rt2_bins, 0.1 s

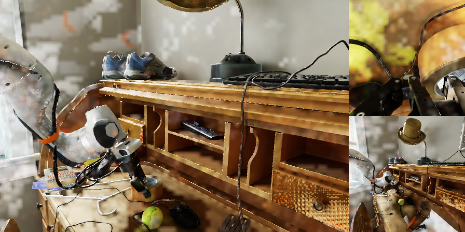R 800 -110 33, 32 -35 -88, 74 67 0, 24. Camera 236 -655 453, 78 59 -18, 61 -80 1

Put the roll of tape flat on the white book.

0 124 136 141 126 132 136 255
